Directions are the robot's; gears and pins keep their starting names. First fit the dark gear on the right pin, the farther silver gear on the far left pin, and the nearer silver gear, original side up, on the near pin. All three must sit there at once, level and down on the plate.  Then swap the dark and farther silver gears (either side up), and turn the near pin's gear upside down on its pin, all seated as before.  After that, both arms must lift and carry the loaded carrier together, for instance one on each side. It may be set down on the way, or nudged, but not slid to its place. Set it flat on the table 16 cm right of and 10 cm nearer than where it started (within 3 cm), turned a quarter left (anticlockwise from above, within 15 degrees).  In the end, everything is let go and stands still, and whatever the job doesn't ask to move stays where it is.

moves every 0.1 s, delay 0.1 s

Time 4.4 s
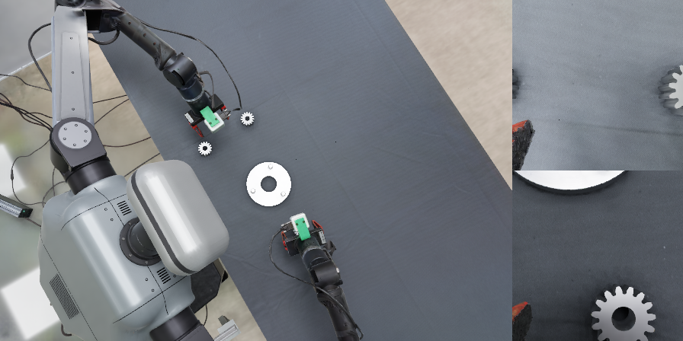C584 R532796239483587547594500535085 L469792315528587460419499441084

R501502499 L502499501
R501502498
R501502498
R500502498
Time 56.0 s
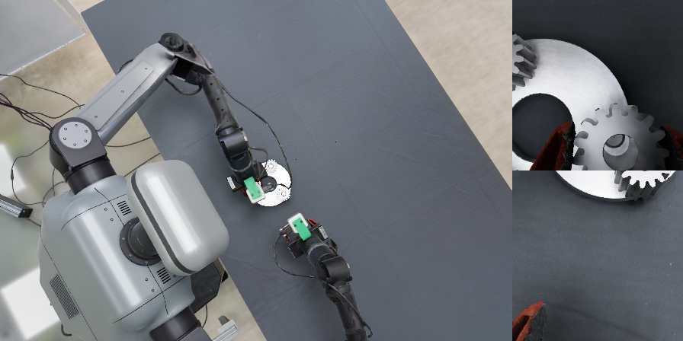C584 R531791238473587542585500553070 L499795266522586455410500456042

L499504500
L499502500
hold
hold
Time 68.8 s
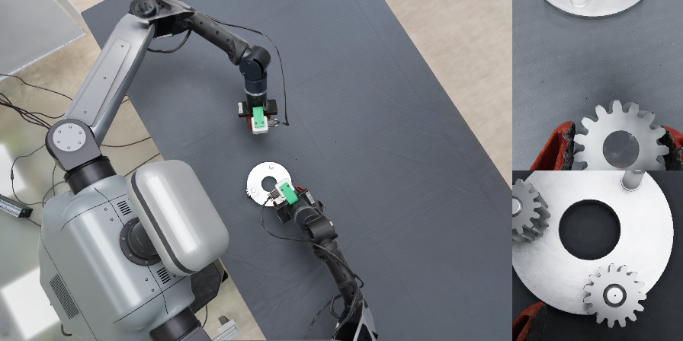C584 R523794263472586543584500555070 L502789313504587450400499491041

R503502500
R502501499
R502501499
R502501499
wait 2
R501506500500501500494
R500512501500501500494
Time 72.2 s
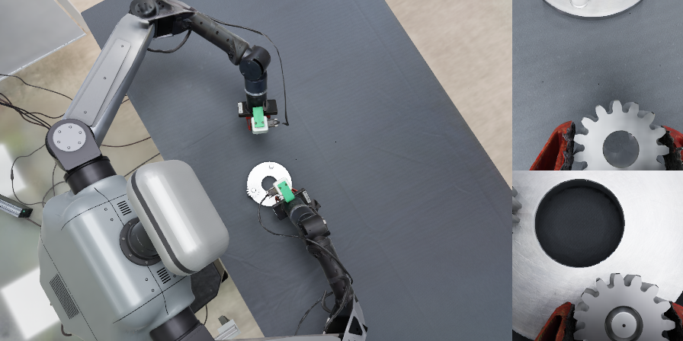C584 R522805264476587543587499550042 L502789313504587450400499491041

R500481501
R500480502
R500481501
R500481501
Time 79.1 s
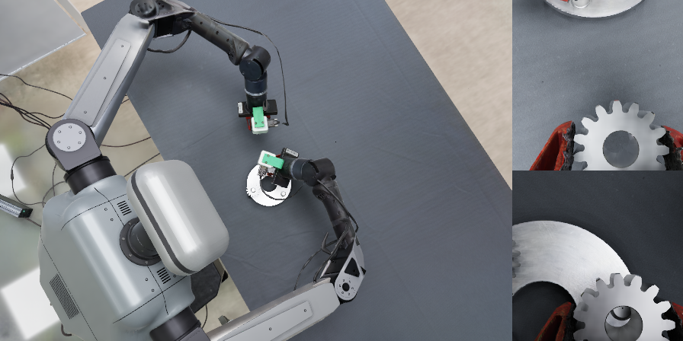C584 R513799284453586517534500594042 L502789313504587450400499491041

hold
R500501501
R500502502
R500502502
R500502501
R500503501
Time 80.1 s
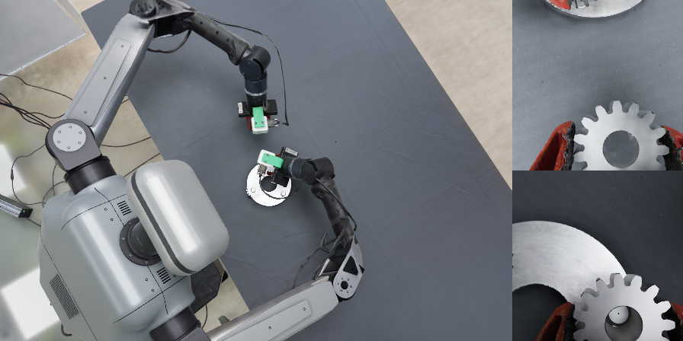C584 R513800285453587517533500594042 L502789313504587450400499491041

R501504500
R501504500
R501503501
R501502501
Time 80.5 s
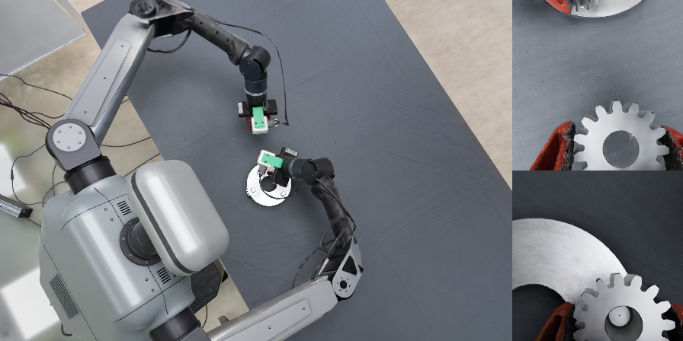C584 R513801285453587517533500594042 L502789313504587450400499491041

hold
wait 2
R500507500
R500512500
R500514500
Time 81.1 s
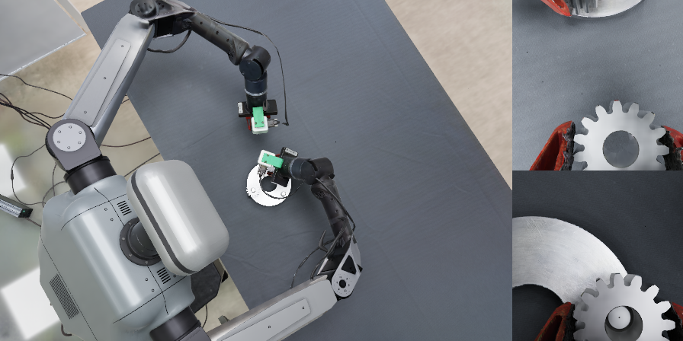C584 R513802285453587517533500594042 L502789313504587450400499491041

R500510500
R500504500500500500529
R500502501500500500529
R500502501500500500524
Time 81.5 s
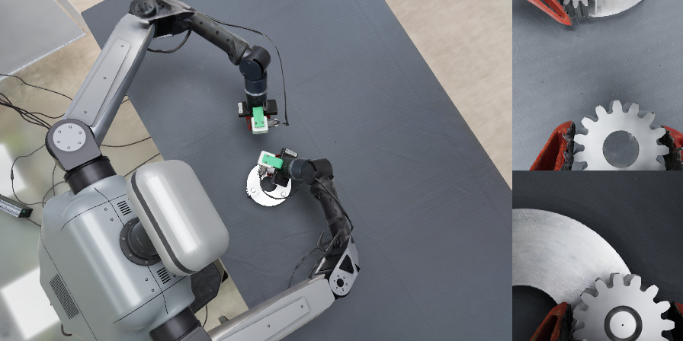C584 R513806285453587517533500594055 L502789313504587450400499491041

R500501500500501500506
hold
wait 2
R501495499
R500489500
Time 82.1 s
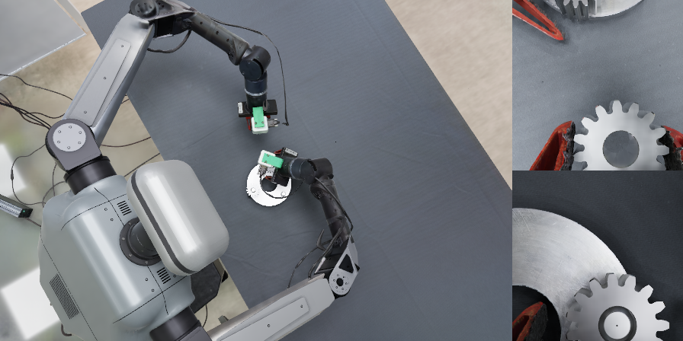C584 R513806286453587517533499594070 L502789313504587450400499491041

R499485499
R502483499
R502483498
R501484498
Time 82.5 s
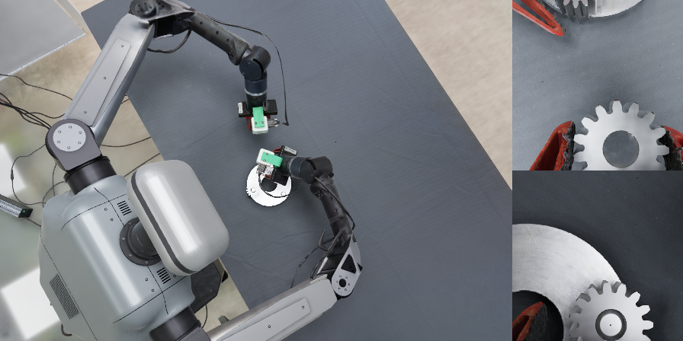C584 R512801287453586518533498594070 L502789313504587450400499491041

R501484498
R501490498
R501496497
R501499497
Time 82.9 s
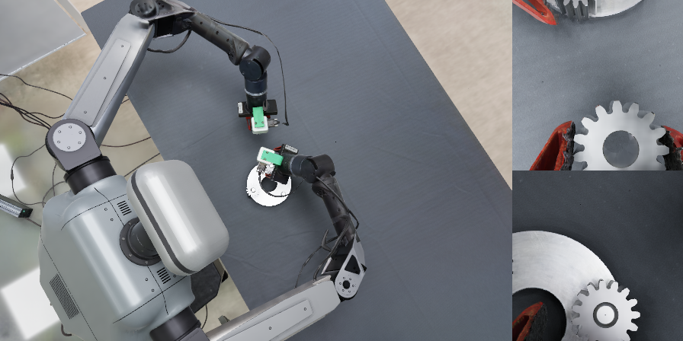C584 R513796287453586518533498594070 L502789313504587450400499491041

R501500497
R500500497
R501500497
R500500498
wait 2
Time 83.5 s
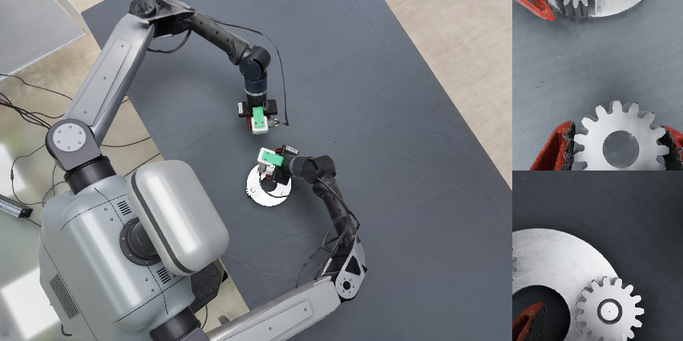C584 R513796286453587518533499594070 L502789313504587450400499491041

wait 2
R505500495
R520499481500503503500
R540497462500507507500
R558494445500512508500
R567490433502515508500
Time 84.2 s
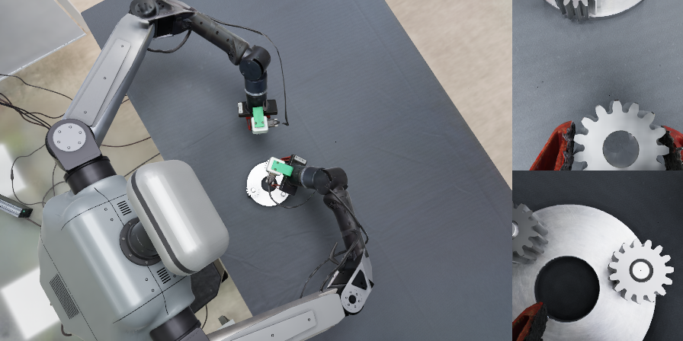C584 R520795276447583519537502593070 L502789313504587450400499491041

R566485428504517508500
R561481427505519507500
R552480434506517505500
R540482446506514503500
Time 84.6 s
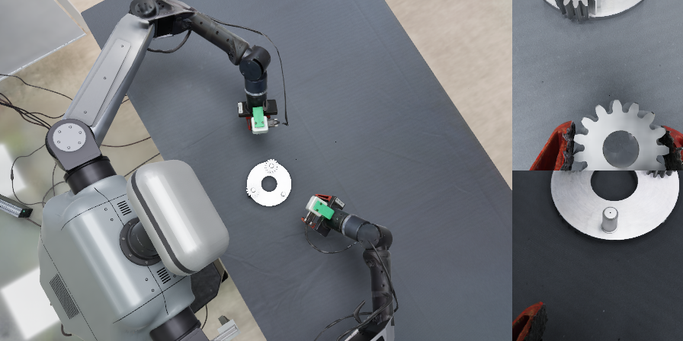C584 R540789253443575533552503585070 L502789313504587450400499491041

R526488466504510502500
R511494486502505501500
R503498499
R501499503
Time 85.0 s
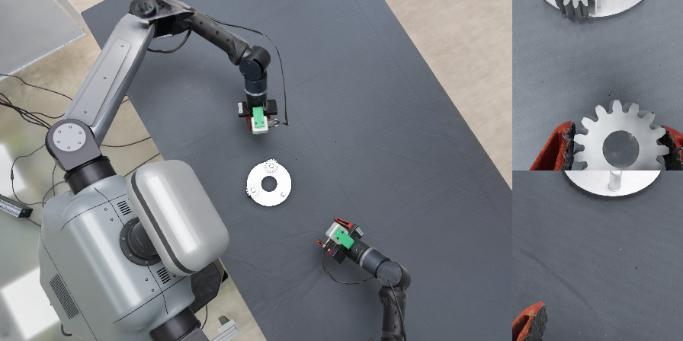C584 R551784237445571544564501577070 L502789313504587450400499491041

R501499503
R501499503
R501500502
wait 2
L504501494500502500490
L514504478500505500490
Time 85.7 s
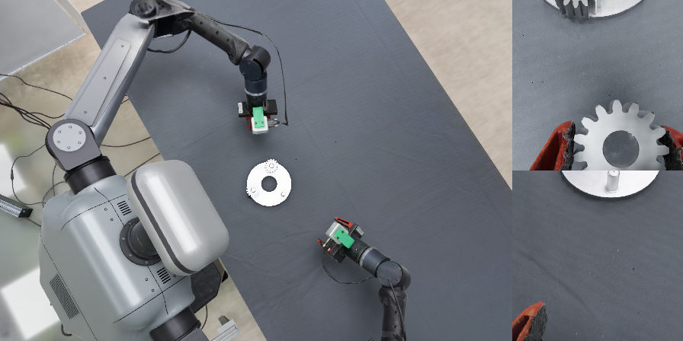C584 R551784238445571545564500577070 L502789313504587450400499491041

L526507455500510500490
L533508431499515500490
L535507413499518500490
L531505405499519500490
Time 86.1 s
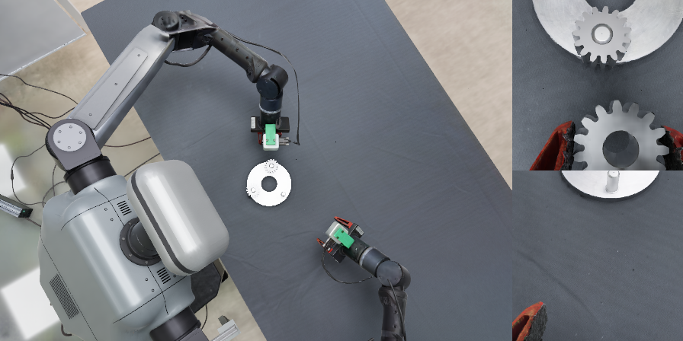C584 R551784238445571545564500577070 L512792298498587451400499503041

L524502407499518499490
L516500420499514499490
L508499446499509500490
L503499473499505500490
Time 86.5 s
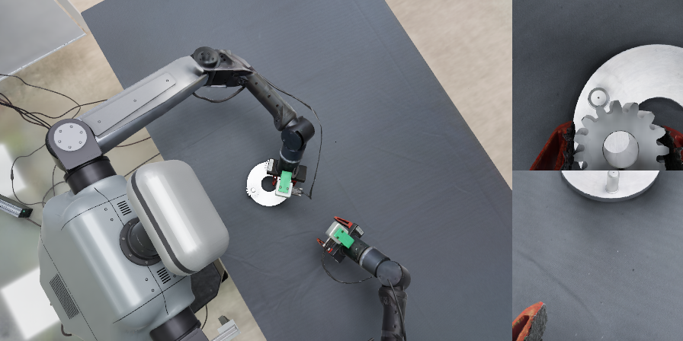C584 R551784238445571545564500577070 L520793267489587451403500523041

L501500493
hold
hold
hold
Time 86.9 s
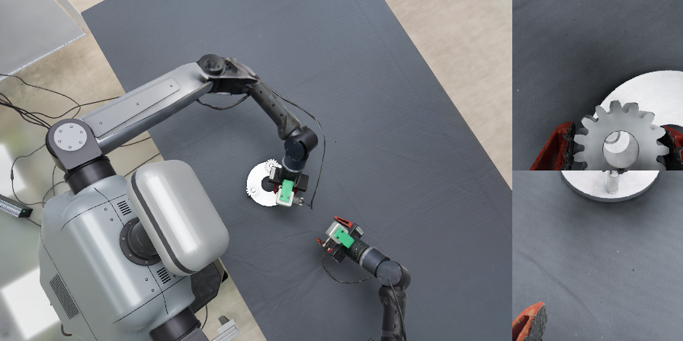C584 R551784238445571545564500577070 L521793264487587452403500525041

hold
L500502499
L500503499
L500504499
L500504498
L500504498
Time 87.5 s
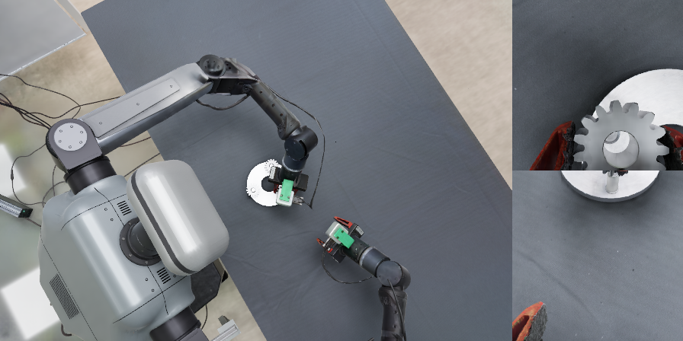C584 R551784238445571545564500577070 L521794264487587452403499525041

L500504497
L501504497
L501503497
L501502497
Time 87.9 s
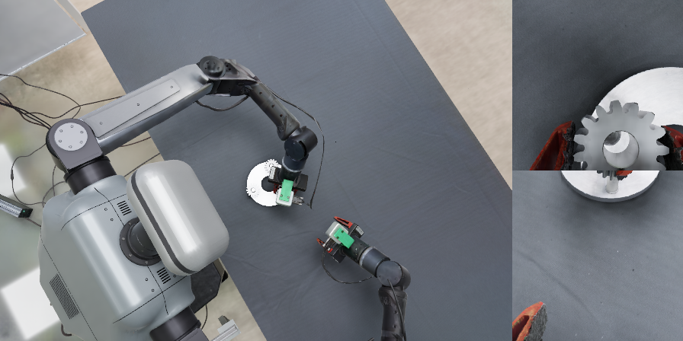C584 R551784238445571545564500577070 L521795264487587452403499525041

L501501497
L501500497
L500500498
L501500498
hold
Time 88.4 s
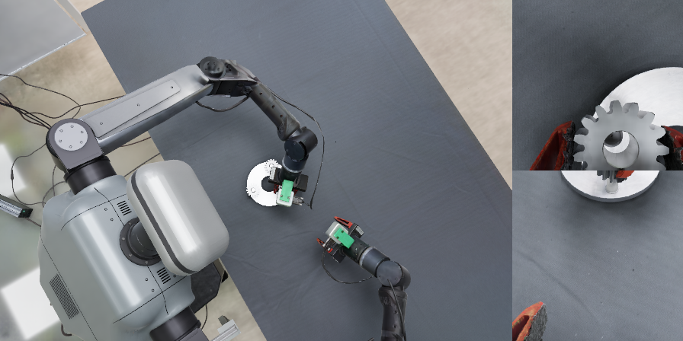C584 R551784238445571545564500577070 L521796264487587452403499525041

hold
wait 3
L500501500
L499502500
L499503500
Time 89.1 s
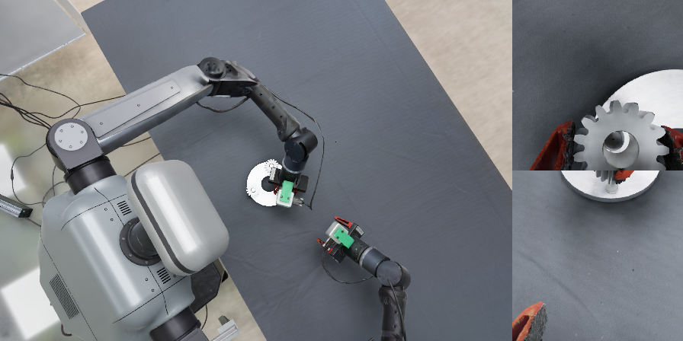C584 R551784238445571545564500577070 L521796263487587452403500525041

L500503500
L500503500
L500504500
L500503500
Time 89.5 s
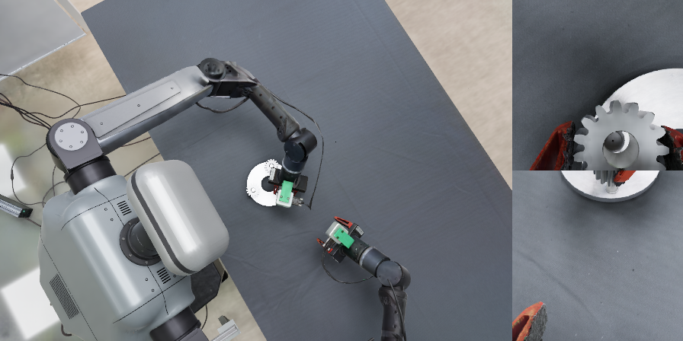C584 R551784238445571545564500577070 L521797263487587452403500525041

L500503500
L500503499
L499504499
L499503499
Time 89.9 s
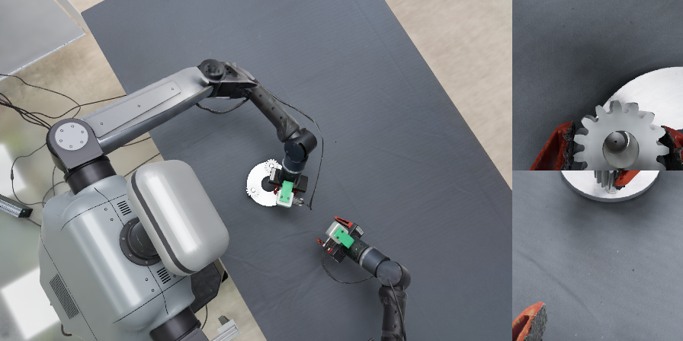C584 R551784238445571545564500577070 L521798264487587452403500525041

L500502500
hold
hold
hold
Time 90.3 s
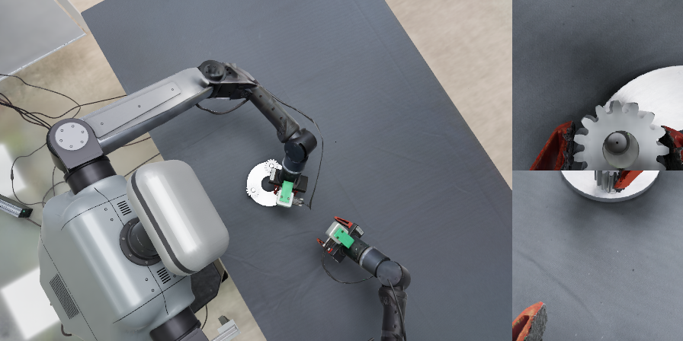C584 R551784238445571545564500577070 L521799263487587452403500525041

hold
L499506499
L499511500
L499514500
L499511499
L500505499500500500528
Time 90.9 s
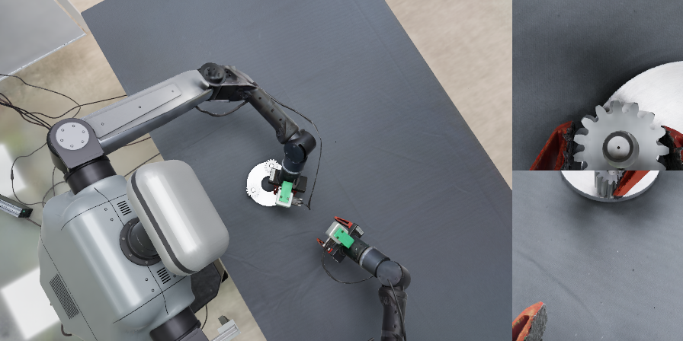C584 R551784238445571545564500577070 L521803264487587452403500525041

L500501500500500500528
L500501500500500500523
L500501501501500500506
hold
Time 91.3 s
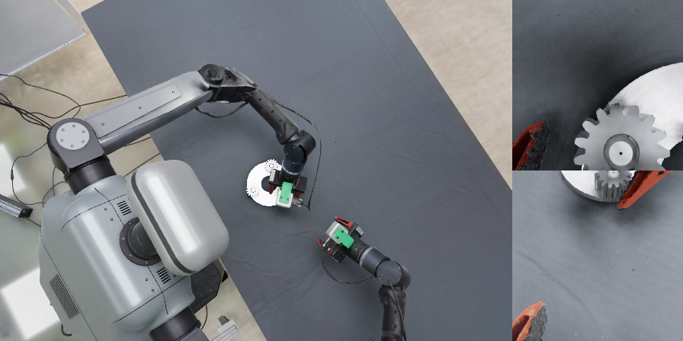C584 R551784238445571545564500577070 L521803263487586452403500525067

hold
hold
L500495501
L500489501
L501484502
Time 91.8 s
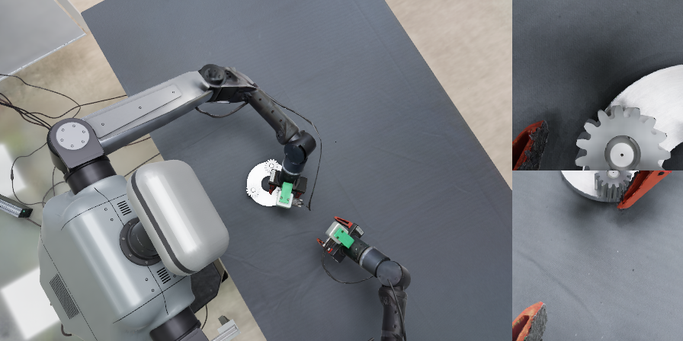C584 R551784238445571545564500577070 L521802263487587452403500525069

L501483503
L500484504
L500485504
L500484504
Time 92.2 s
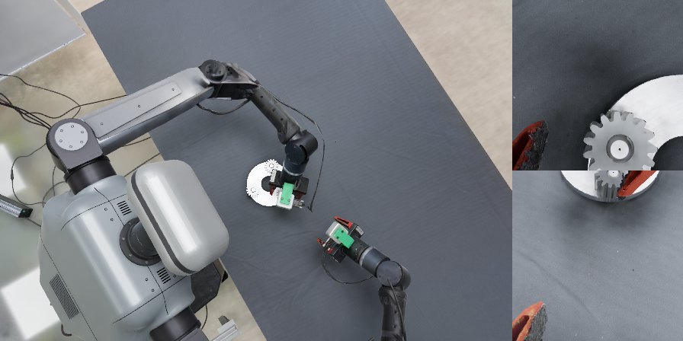C584 R551784238445571545564500577070 L521796262487587452403500526069

L501490504
L501496505
L500500504
L499501503
